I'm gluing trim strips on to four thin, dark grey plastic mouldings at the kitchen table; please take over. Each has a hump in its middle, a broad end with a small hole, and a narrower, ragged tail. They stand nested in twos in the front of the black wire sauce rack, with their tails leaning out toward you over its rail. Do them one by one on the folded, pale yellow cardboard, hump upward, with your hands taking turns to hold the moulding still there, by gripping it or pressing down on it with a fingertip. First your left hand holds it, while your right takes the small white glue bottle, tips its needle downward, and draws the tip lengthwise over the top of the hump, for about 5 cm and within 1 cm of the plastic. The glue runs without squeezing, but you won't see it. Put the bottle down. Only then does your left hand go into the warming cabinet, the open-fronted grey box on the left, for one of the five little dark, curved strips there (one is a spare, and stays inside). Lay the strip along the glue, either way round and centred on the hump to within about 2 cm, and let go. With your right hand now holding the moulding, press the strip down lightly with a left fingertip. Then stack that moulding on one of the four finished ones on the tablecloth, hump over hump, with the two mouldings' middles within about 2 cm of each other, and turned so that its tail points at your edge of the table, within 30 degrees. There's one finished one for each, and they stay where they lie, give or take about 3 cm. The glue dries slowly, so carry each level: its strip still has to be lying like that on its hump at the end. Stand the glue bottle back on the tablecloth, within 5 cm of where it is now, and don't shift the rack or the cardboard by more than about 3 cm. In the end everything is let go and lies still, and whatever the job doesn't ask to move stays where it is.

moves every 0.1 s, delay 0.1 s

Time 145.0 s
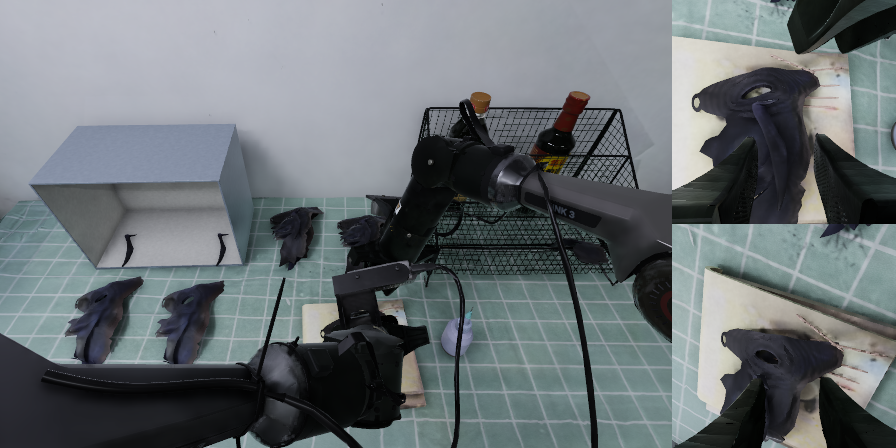C546 R522615325471594484588533533036 L517617306509584554598482511038

R555444512521512498527 L503508465486499512525
R562443516524514496512 L503512457483500514510
R572462513520517492500 L502517457482500515500
R579481508515519490500 L501520459482500515500
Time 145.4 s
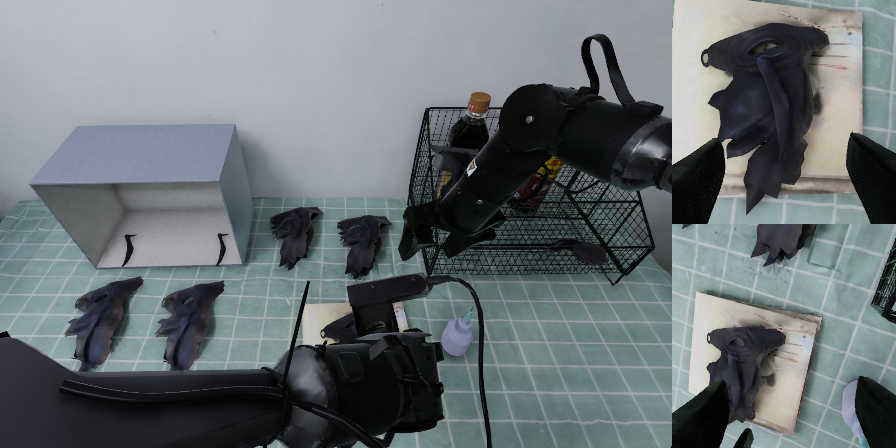C546 R540595329472595510593525527069 L518617297500591542599494515069

R584499502509521489500 L500527477488500511500
R585508499507521489500 L499532493493501507500
R585510498505521489500 L498532505497501504500
R585510498505521488500 L500529509
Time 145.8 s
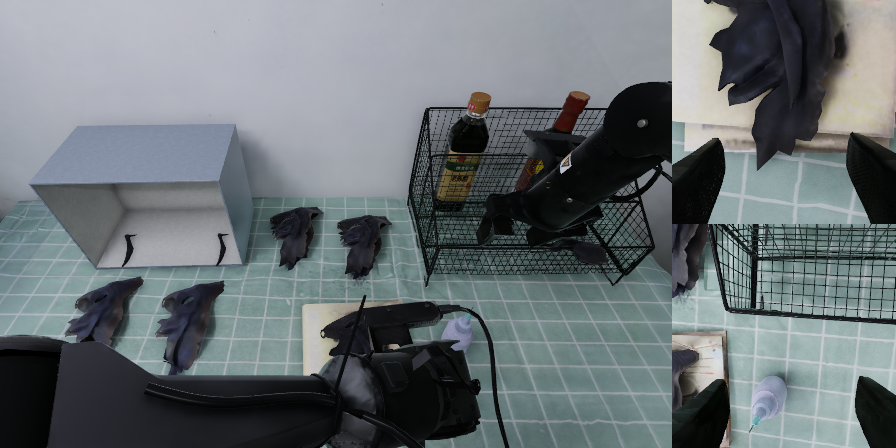C546 R568592331487596526599511507069 L518624290489595530599507515069

R581509498504520489500 L500524509
R577509498504520489500 L499520508
R560508499503515491500 L498515505
R545507499502511493500 L497511503
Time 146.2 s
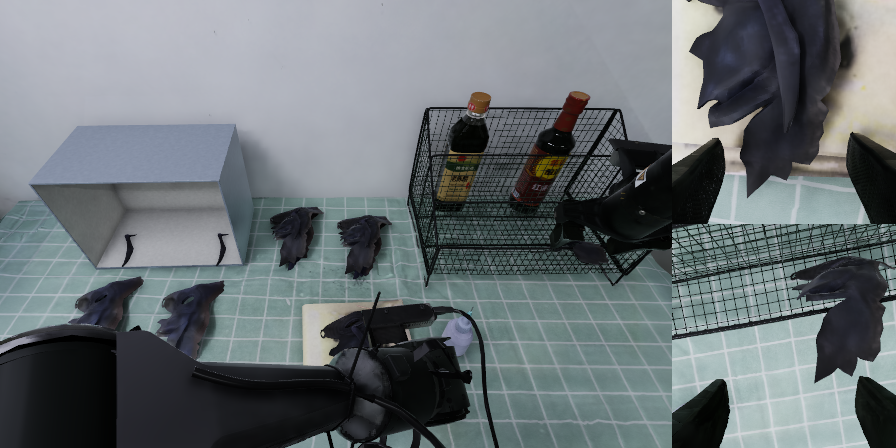C546 R594594330506595531599499483069 L519630293489595528599506516069

R524506500501506497500 L497509501
R510505501 L497508500
R502505501 L497508500
R500505501 L497507500
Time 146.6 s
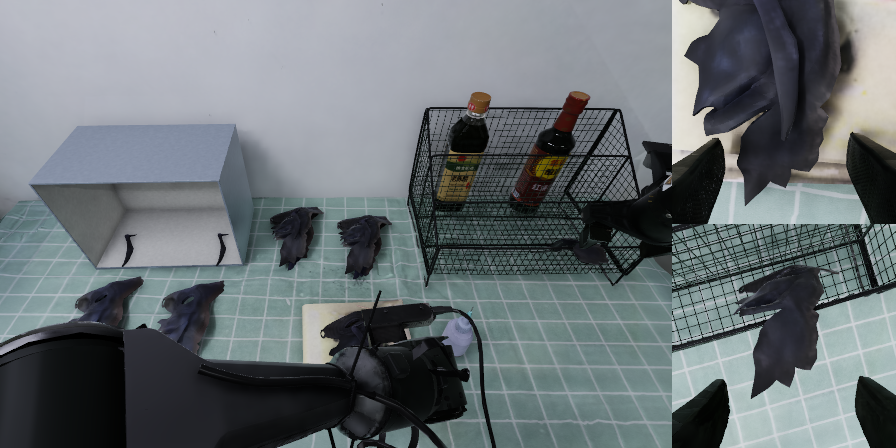C546 R603594330512594531597496476069 L519631294489595529599507516069

R500505501 L498504499
R500505501
R500505501
R500504501
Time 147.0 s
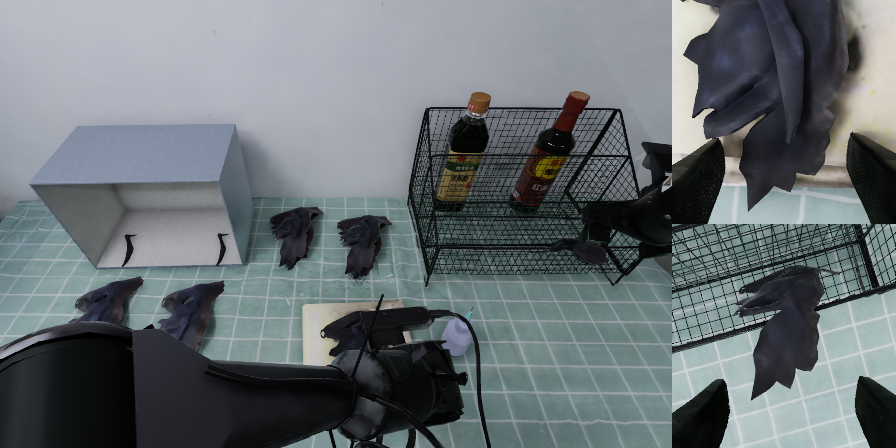C546 R602594330512594532597496476069 L518632294488595529599508515069

R500503500
R501502500
hold
hold
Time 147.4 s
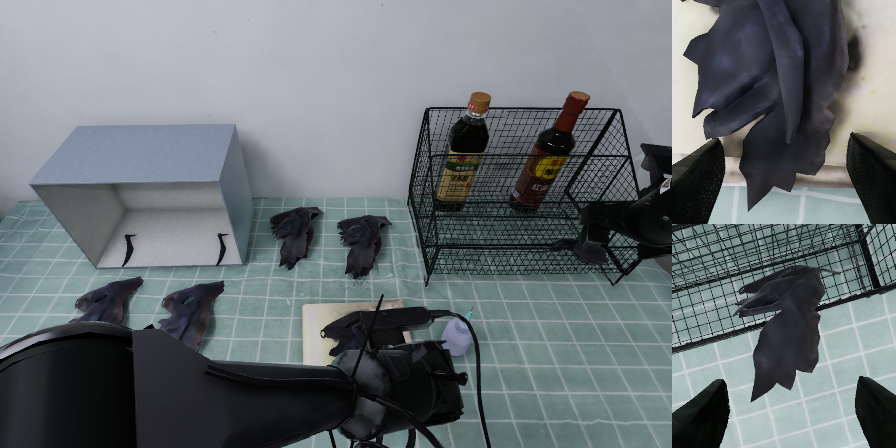C546 R603595330512594532597496476069 L518632294488595529599508515069

hold
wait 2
L500500500500500500495
L500500500500500500495
L499500500500500500490
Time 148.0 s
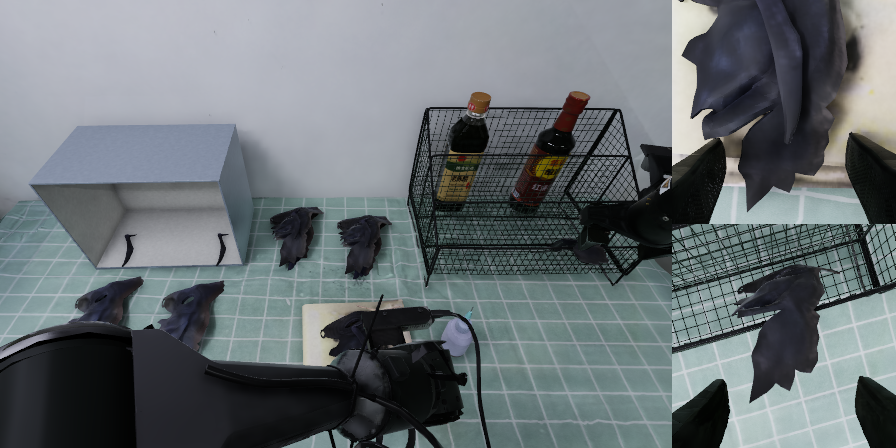C546 R603595330512594531597496476069 L518632294489595529599507514066

L499500500500500500490
L499500500500499501490
L499500500500499501490
L498500500500499501490
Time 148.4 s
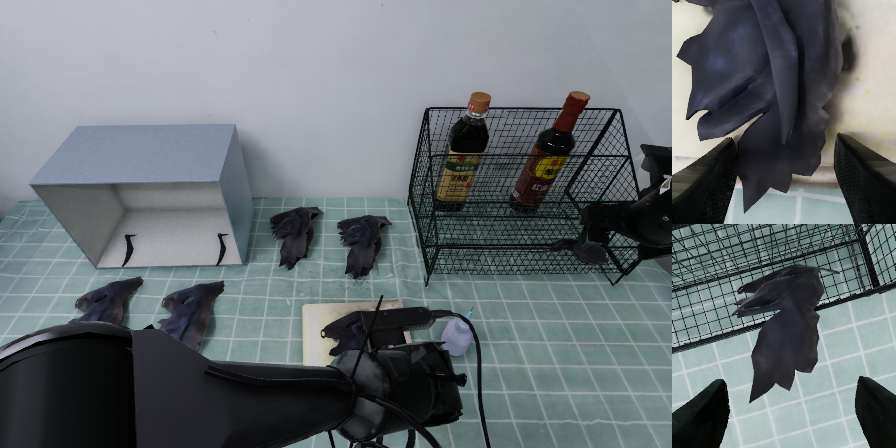C546 R603595330512594531597496476069 L519632294490595529599506514052

L499500500500499501490
L499500500500499500490
L499500500500499500495
L499500500500499500495
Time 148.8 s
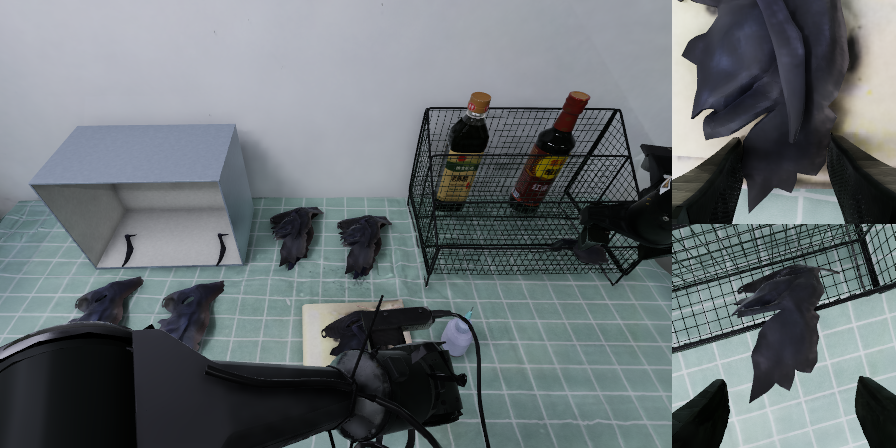C546 R603595330512594531597496476069 L518632294489595529599507514046

L499489500500500500495
L498477500500500500505
L485472503
L478469506500502498500
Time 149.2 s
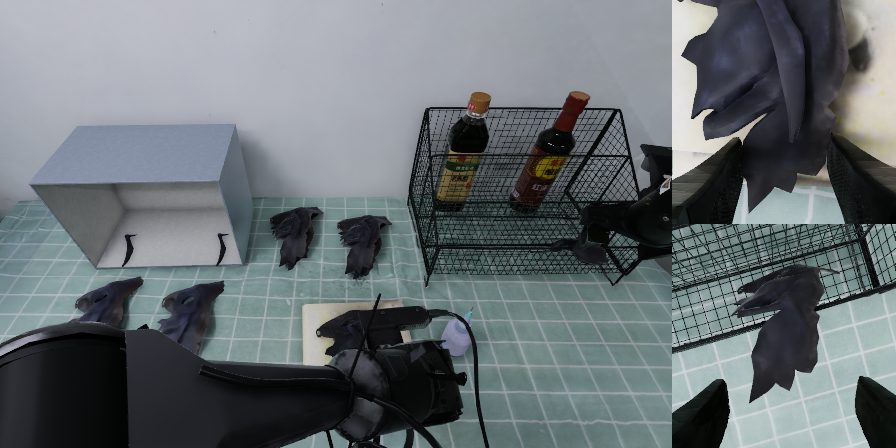C546 R603595330512594531597496476069 L516630294486595529598510515046

L460479511500503497500
L446490513500504498500
L439496514500505497500
L441497516501506496500
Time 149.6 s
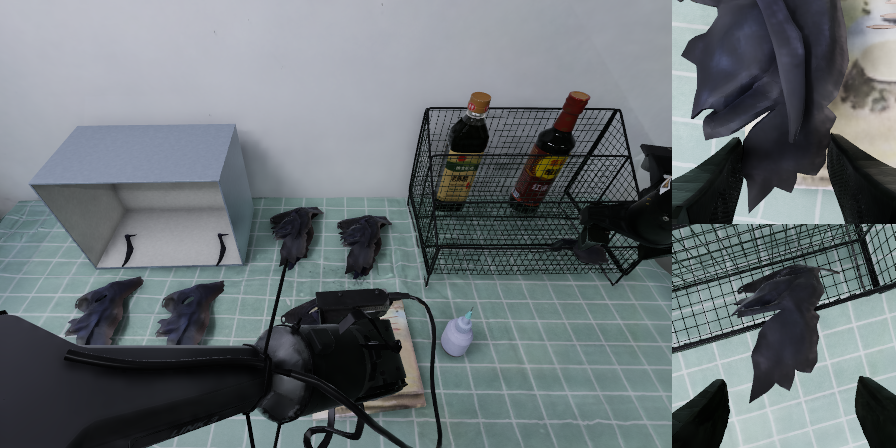C546 R603595330512594531597496476069 L500624296485595527598512514046

L442496518501506496500
L442496519502507496500
L441497519502507496500
L441498518502507496500
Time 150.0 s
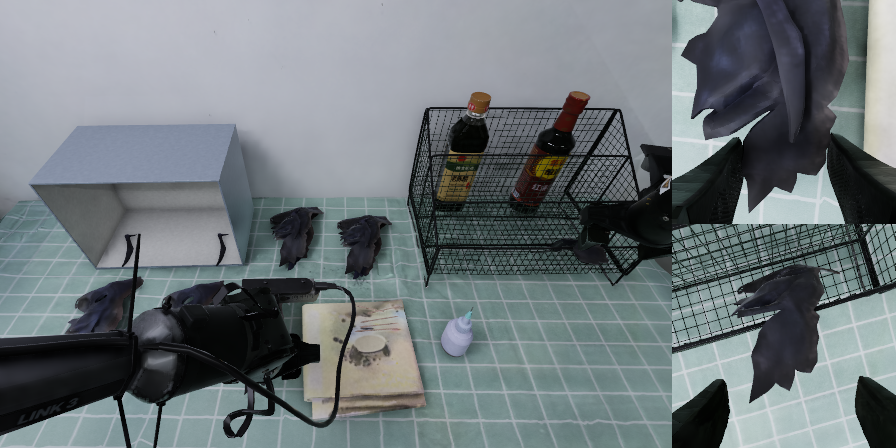C546 R603595330512594531597496476069 L477624300486595526599512510046

L444499518502507496500
L447500517503506496500
L455500517504506496500
L461500516504505496500
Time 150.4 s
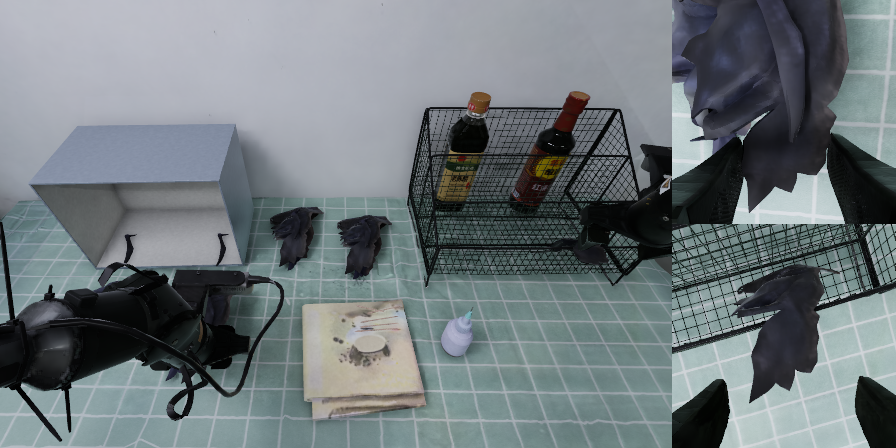C546 R603595330512594531597496476069 L455626303488596525599511505046

L472499515505504497500
L480498514505503497500
L491497511505502498500
L498496510505502498500
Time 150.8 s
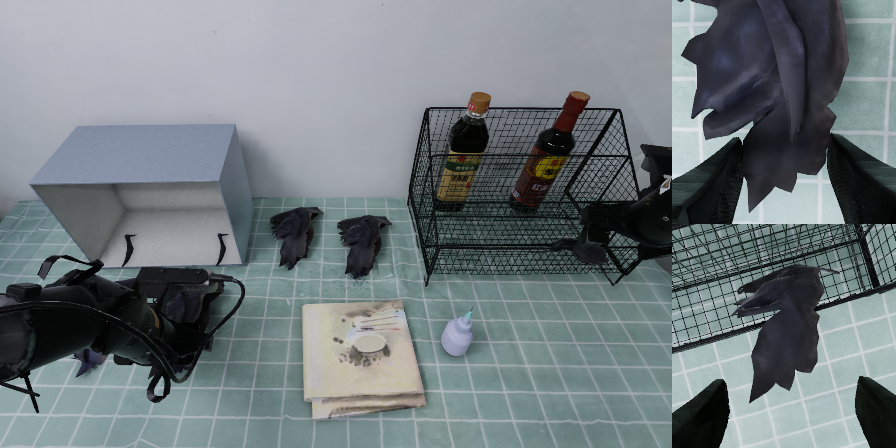C546 R603595330512594531597496476069 L445627305491596525600509502046

L502496508504501498500
L503496508504500498500
L503496507504500498500
L503496507504500498500
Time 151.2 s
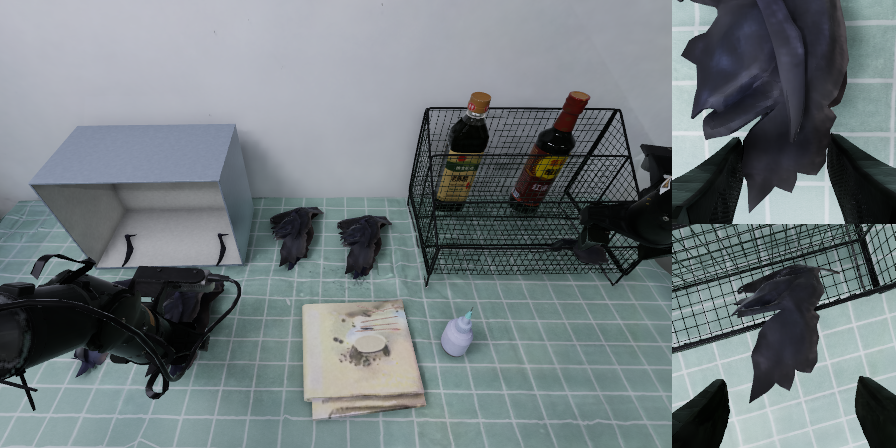C546 R603595330512594531597496476069 L444627305491596525600509501046

L503496507504500498500
L502497505503500499500
L501497503
L500498501
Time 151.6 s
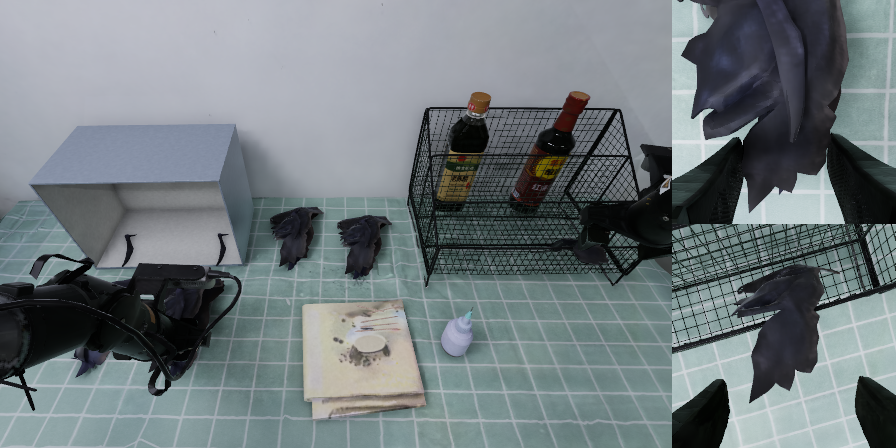C546 R603595330512594531597496476069 L445627307492596528600508501046

hold
hold
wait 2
R501509507494500501500 L500506500497501498500
R502519514487500502500 L500513500493501496500
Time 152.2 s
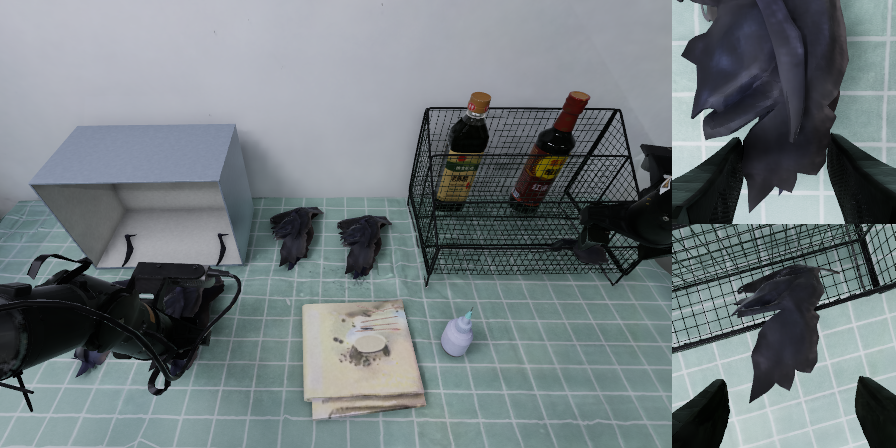C546 R603595331512594531597496476069 L445626307493596529600507501046

R503526515487500502500 L500515500492502496500
R502528511489500503500 L501514502494501496500
R501523506494500502500 L501510502497501497500
R501518504 L501509502
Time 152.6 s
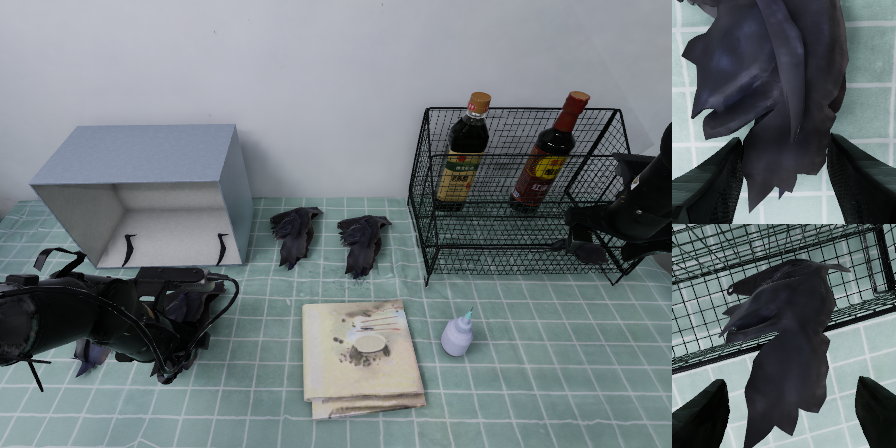C546 R604604335511598518597494477069 L444630306497597522600503499046

R500509503 L501506503
R499504503 L501504502
R499502501 L500504500
R499502500 L500503500
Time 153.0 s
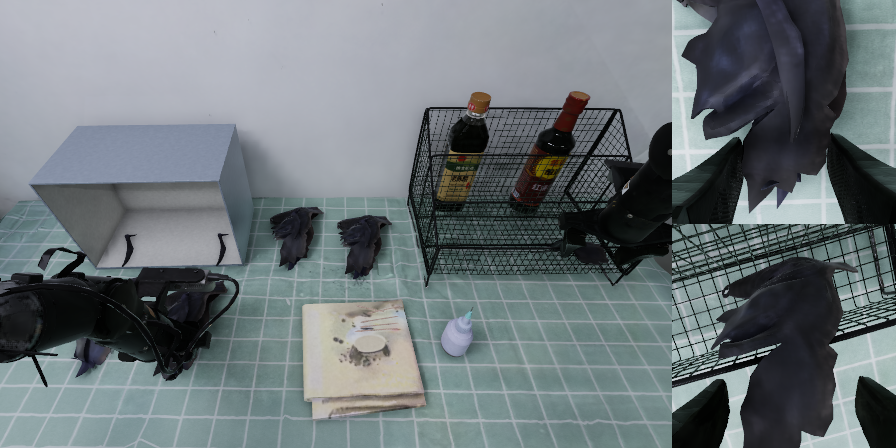C546 R604607336510598516597494477069 L445631307498597523600502499046

R499502500 L500503500
R498502500 L500503499
R498502499 L500502500
R499501499
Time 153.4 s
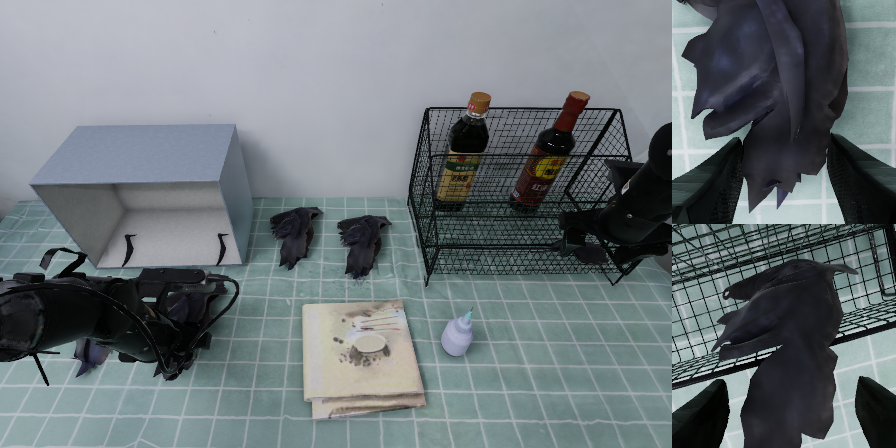C546 R604607336510598517597494477069 L445632307498597522600502499046

hold
hold
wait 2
R500500500500500500495 L500501500499500500518
R500500500500500500495 L500501500499500500518
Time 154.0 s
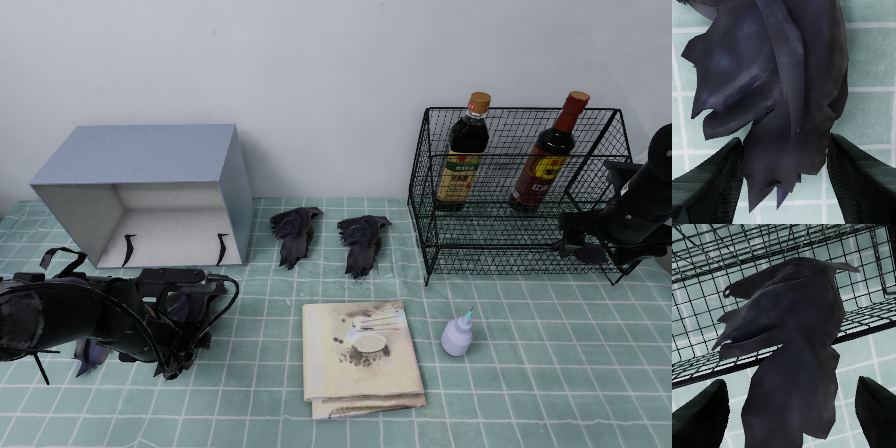C546 R604607336510598517597494477069 L445632307498598522600502499049

R500500500500500500490 L500500500500500500511
R500500500500500500490
R500500500500500500490 L500498500
R500500500500500500490
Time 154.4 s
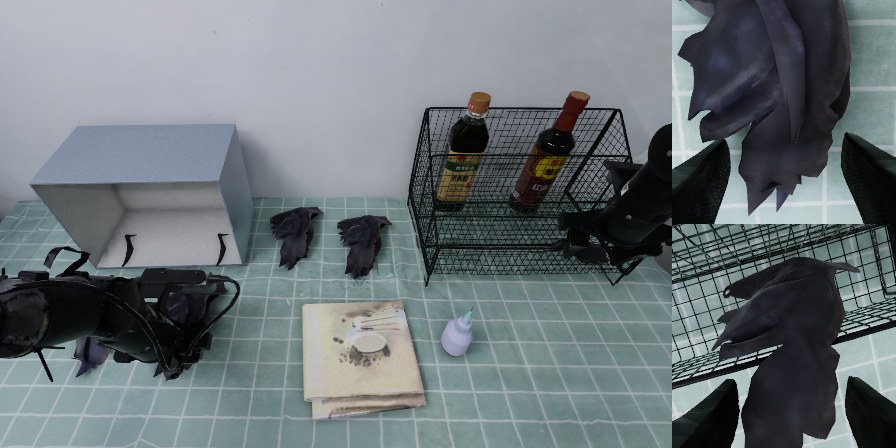C546 R604607336510598517597494477057 L445633307498598521600502499063

R500500500500500500490
R500500500500500500490
R500500500500500500490
R500500500500500500495
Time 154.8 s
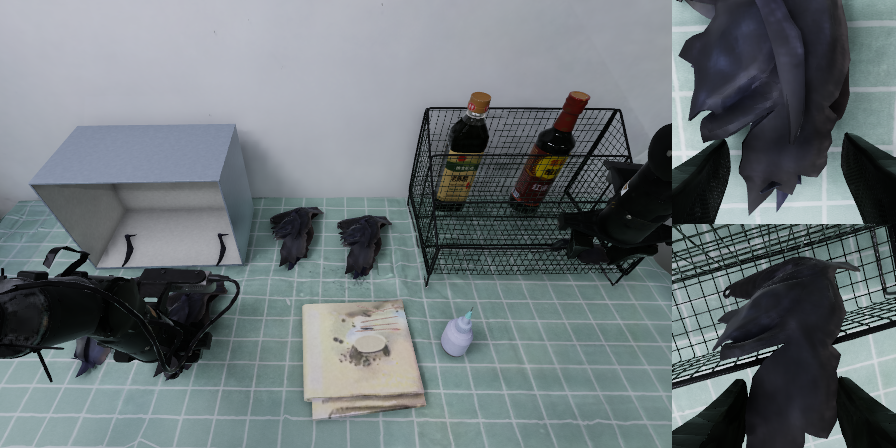C546 R604607336510598517597494477048 L445632307498598521600502499063

R500500500500500500495
R500490497502500500495 L500493495
R500480495503500500505 L500485491
R500470490510500500500 L501473482
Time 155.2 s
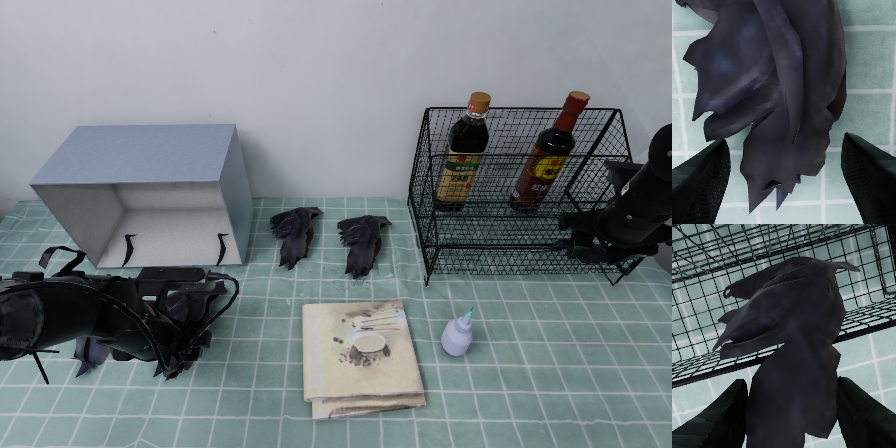C546 R604606336510598517597494477047 L445631307499597523600502499063

R500464485515500500500 L502466475500501499500
R500462480525500500500 L516469476512504494500
R500462479534500499500 L530475479522507489500
R496468479540500500500 L544483485530512486500
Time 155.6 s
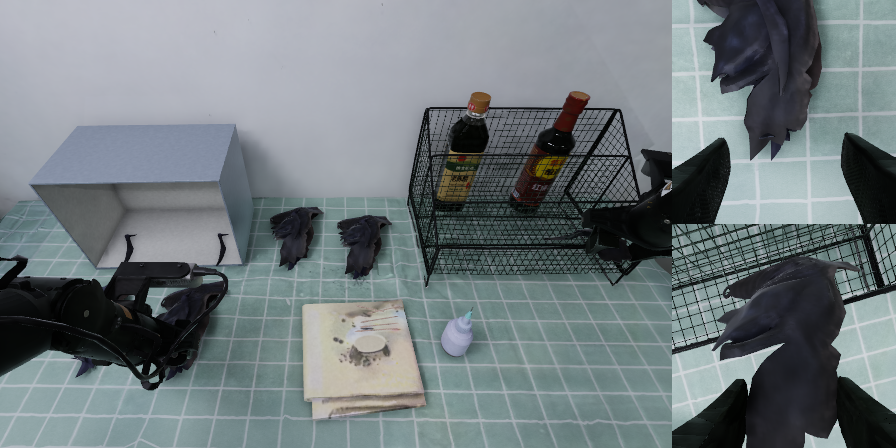C546 R604596330509593535597500476047 L447619301503595531600498498063

R492473480542500501500 L551484491534514485500
R470484481539497506500 L554486494532517488500
R451491481536495510500 L554488495529518490500
R435498481529491514500 L552491495524517495500
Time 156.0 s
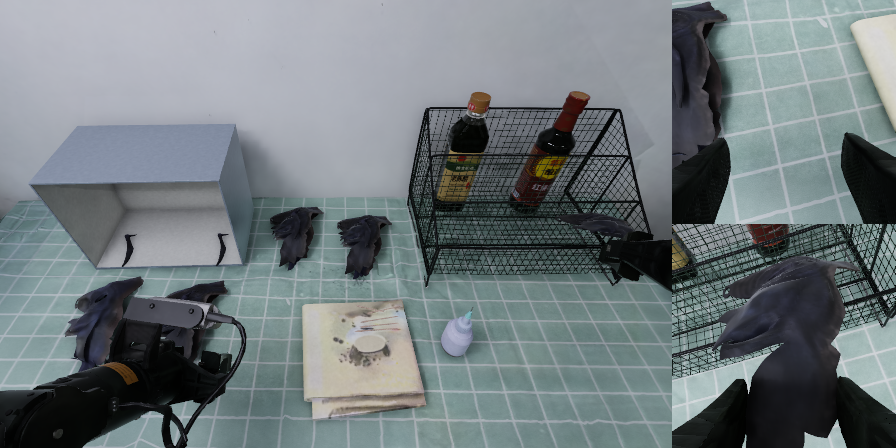C546 R598591321503571570597515480047 L464615297523577559597488477063

R427501481525488516500 L550494495521517498500
R429504482517486515500 L539497496517513503500
R434506483512486514500 L530501497513509505500
R439510484506487511500 L517502498508505505500
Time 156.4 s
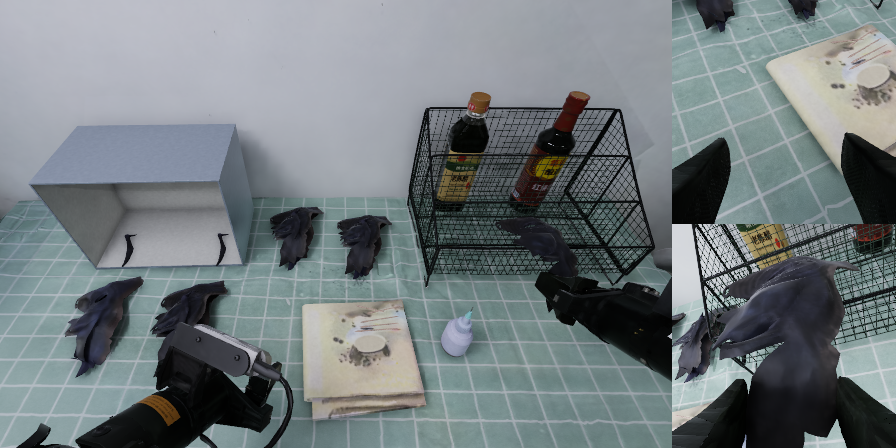C546 R574594313480552583594534501047 L481613296538562569590493457063

R442512485502488509500 L506502500504502503500
R445517486498490503500 L501502500
R446524486495490498500 L501502500
R445529486495492492500 L501503500
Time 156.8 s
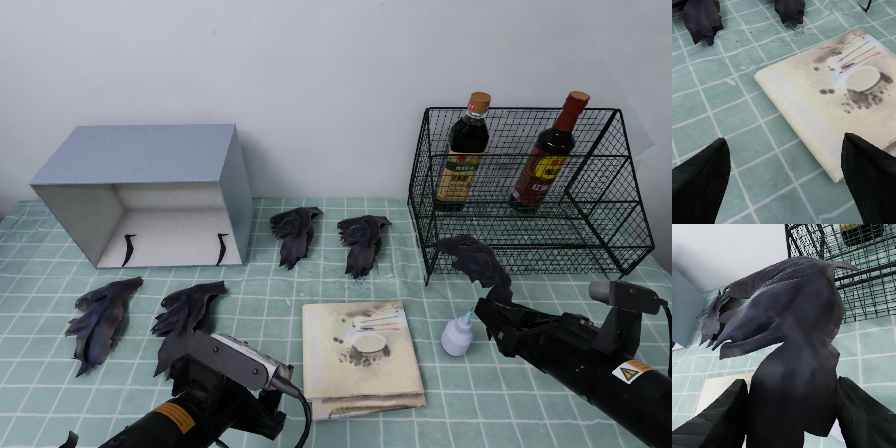C546 R553599307462548579589543516047 L483613296538560571589498454063

R442529486496493488500 L501503500
R439527488500497485500 L501502499
R438527488503499482500
R445527488506501482500
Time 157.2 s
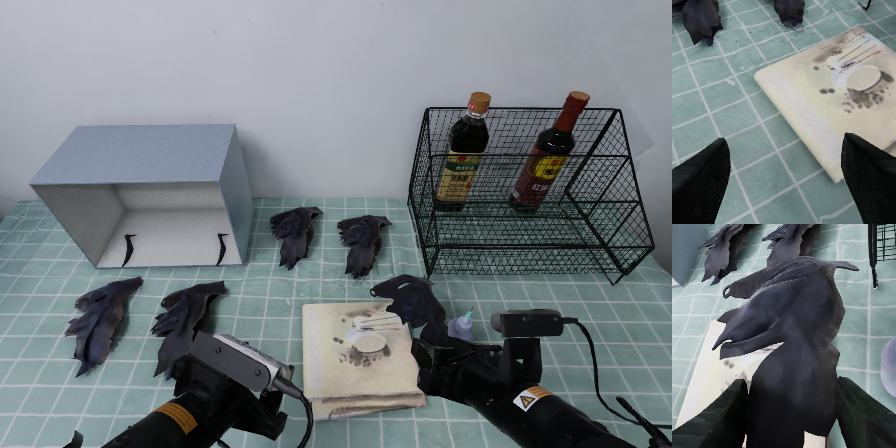C546 R534612301465559572593530521047 L484613296538559571589498454063

R452529489507502483500
R467526491505502487500
R477523493503500490500
R487513497502500495500
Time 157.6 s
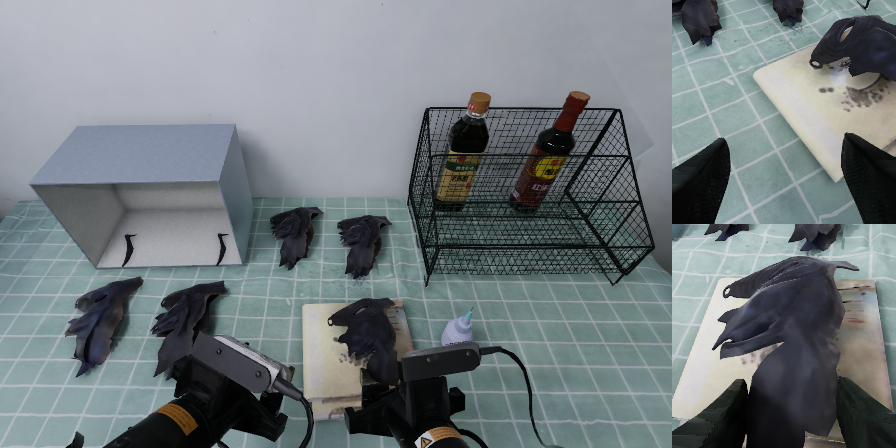C546 R521623296477561576597510522047 L484613296538560571589499454063

R492504499
R495498501
R495496501
R495496501
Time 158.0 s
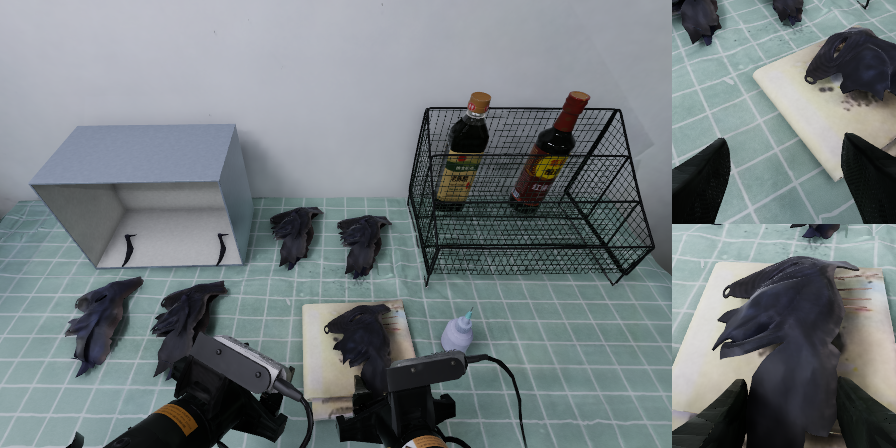C546 R520625296480562576598506521047 L484613296538560571589499454063

R495497501
R496497500
R497498500
R498499500
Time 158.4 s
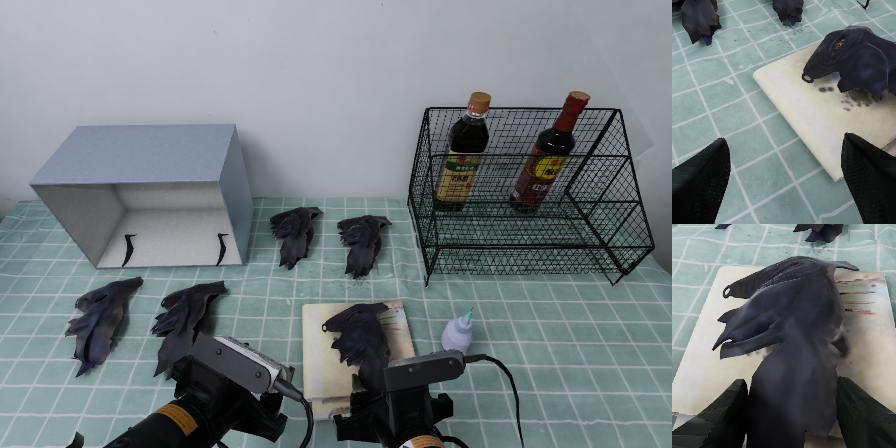C546 R519625296479561577598507521047 L484613296538560571589499454063

hold
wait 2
R499507499
R499514498500500501500
R499516498
